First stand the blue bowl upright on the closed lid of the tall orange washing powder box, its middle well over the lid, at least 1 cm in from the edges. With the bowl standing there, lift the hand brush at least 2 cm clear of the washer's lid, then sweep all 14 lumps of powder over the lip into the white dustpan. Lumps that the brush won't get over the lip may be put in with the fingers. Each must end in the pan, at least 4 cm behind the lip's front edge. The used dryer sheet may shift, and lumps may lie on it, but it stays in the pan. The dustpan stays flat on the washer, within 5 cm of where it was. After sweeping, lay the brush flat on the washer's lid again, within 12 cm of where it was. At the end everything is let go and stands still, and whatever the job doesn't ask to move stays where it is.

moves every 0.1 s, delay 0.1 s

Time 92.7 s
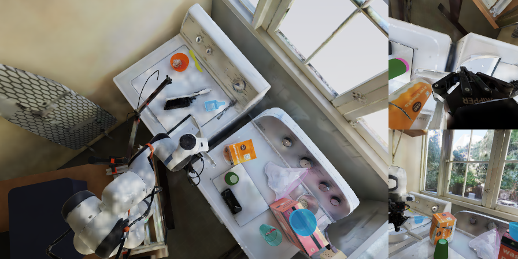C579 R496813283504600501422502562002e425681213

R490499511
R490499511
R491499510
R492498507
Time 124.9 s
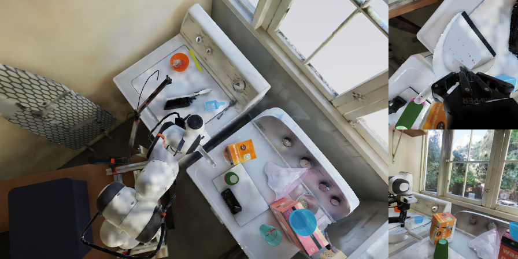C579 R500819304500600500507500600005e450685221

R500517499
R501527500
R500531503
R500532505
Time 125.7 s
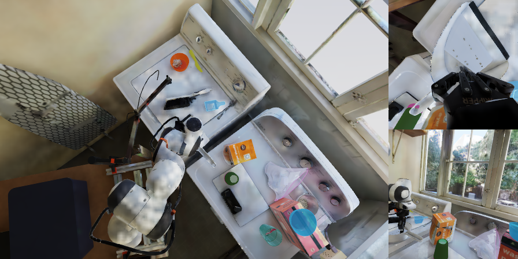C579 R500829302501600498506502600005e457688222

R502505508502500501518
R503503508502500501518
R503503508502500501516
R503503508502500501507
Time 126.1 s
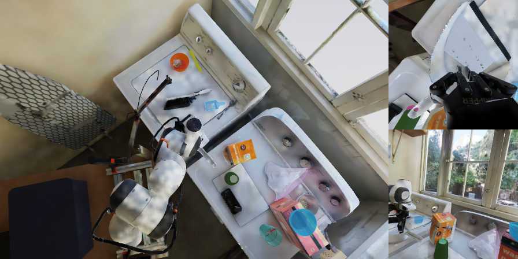C579 R500830302500600498506502600023e458689222

R503503507
R502503505
R501502504
R501501502
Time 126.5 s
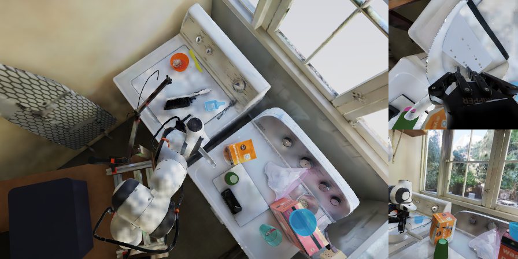C579 R500831303500600499507501600023e460690223

hold
hold
hold
hold
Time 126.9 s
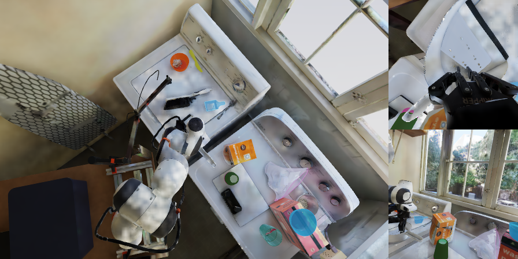C579 R500831304499600500507500600023e460690223

hold
R500492498
R500485498
R500466498
R498448497
R507436487499497497500
R516431477498493494500
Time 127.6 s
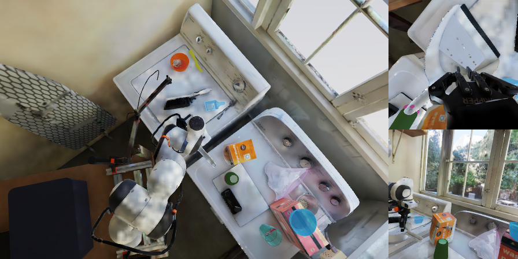C579 R501824306499600502507498600023e456688222

R533448459498486490500
R546466447498481487500
R554486438498479486500
R557499435499478486500
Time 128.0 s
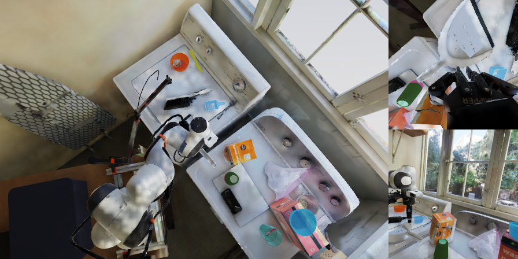C579 R516807298511599504490498599023e443683218

R550512441499482488500
R541521449499486491500
R530531459499491495500
R524539468499495498500
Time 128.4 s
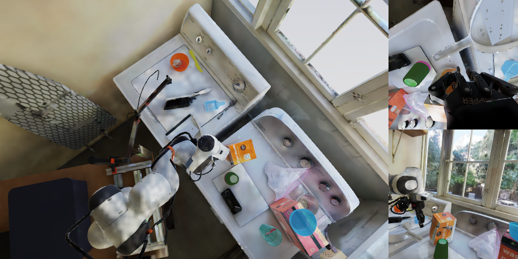C579 R530810284521598506476500597023e443683215

R519542478500497500500
R515543485
R511542493
R510539499
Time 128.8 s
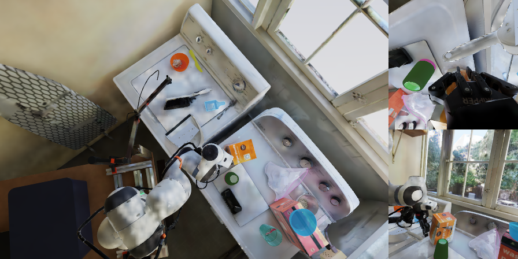C579 R537822275522597505471502596023e455686214

R509534504
R508529507
R506519507
R504510506
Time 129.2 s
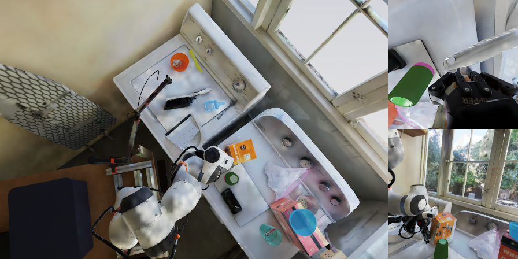C579 R538831275522597505471501596023e463690213

R503504504
R502501503
R501500502
hold
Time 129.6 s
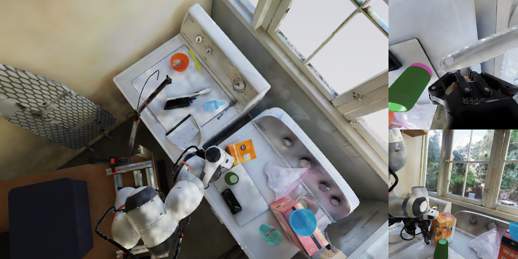C579 R539832276521598506471501596023e466691214

hold
hold
hold
hold
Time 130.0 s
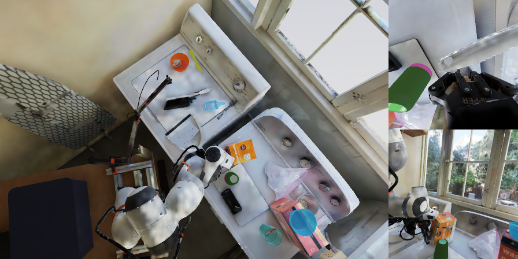C579 R539832276522597506472500596023e466691214

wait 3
R501501500
R501503500
R501504501
R501505501
R501505502
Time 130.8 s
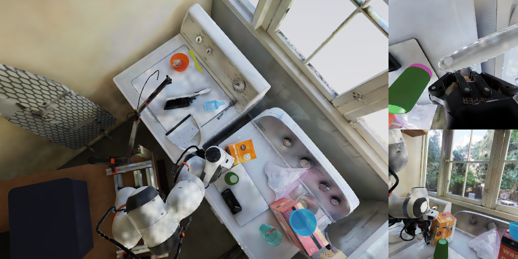C579 R540833276522597506472500596023e467692214

R502505502
R501505502
R501505502
R501505501
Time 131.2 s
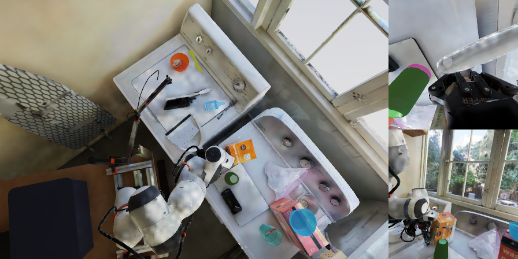C579 R540835276522597506472500596023e468692214

R500504501
R500504501
R500504501
R500505501
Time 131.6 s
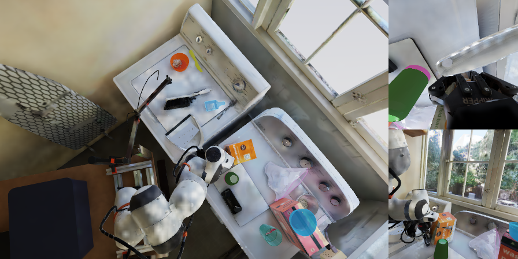C579 R540836277522597506472500596023e469693214

R500500500
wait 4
R498499499
R497500499
R497500499
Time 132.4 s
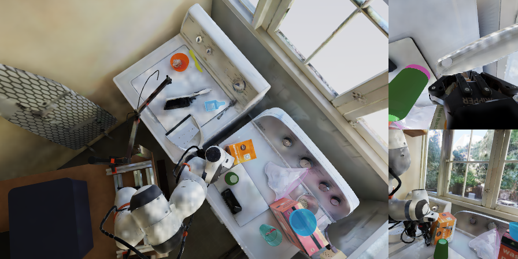C579 R540836277522597506473500596023e469693215

R497500499
R497500499
R497500499500500501478
R497500499500499501478
R497500499500499501481
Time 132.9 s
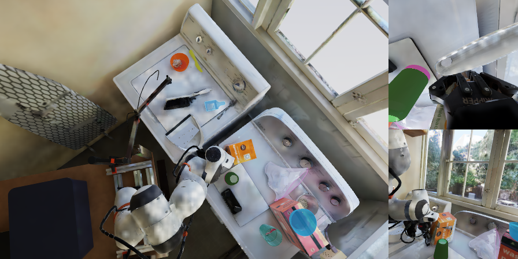C579 R540836277522597506473500596010e469693215

R497500498499499500491
R498500497
R498500497
R498500497
R498500497
R498500497
R498500497
R498500497
R496493497
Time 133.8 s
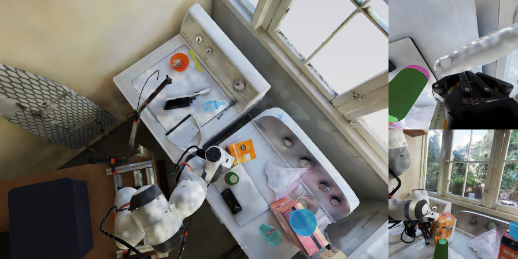C579 R540836277522597507472500596002e469693214

R495485497
R493471497
R493457498
R489446502
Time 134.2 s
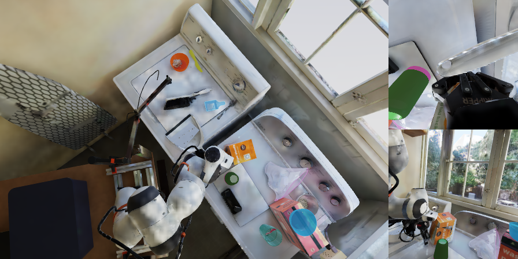C579 R538833277520598506472500596002e466691214

R485440506
R477440514
R470441521499500499499
R465453523499498500499
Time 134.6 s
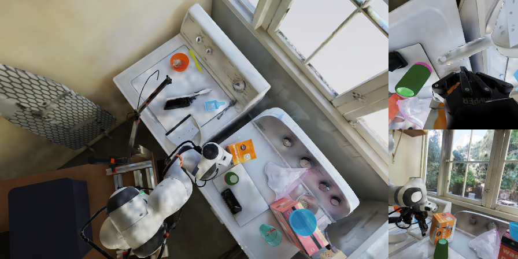C579 R532820280519598506472499596002e452685214

R462464523498496502499
R463474521499495503499
R462482521499494504499
R461487522499493505499
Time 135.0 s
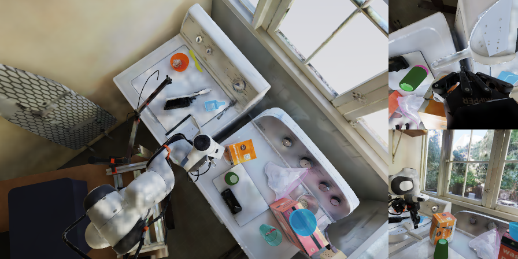C579 R518811286515599504467501594002e438682217

R461490522499493506499
R459491524499493506499
R458491525500493506499
R460491525500493506499
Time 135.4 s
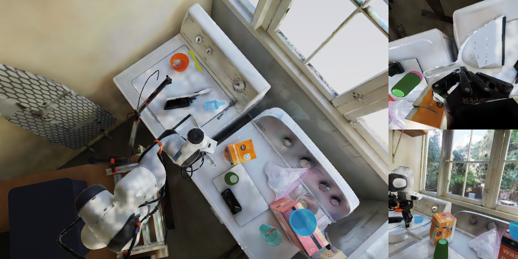C579 R505812290507600500460502592002e433682217

R473490520501495504499
R480496518501496503499
R485501516502497502499
R486504516502497503499
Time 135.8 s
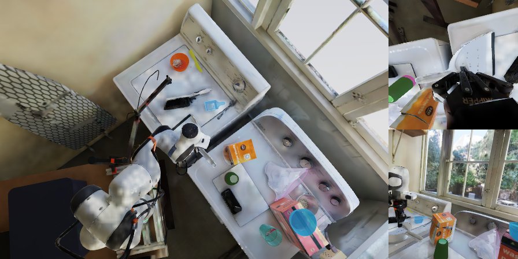C579 R497813292503600498455503589002e431682218

R487506517502498503499
R490505519503498503499
R494503519503499502499
R498503518503500501499
